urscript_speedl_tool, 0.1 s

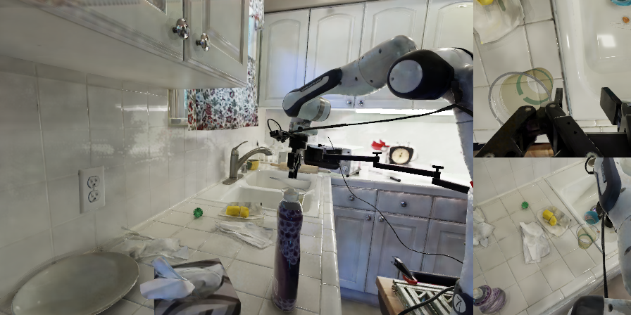R 240 225 982, -13 98 -17, 49 21 85, 40. Camera 575, 1 16 99, 100 -3 0

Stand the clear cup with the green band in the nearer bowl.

speedl(in_tool([-0.007, -0.019, 0.016, 0.00, 0.02, -0.02]), a=5)
rq_move(132)
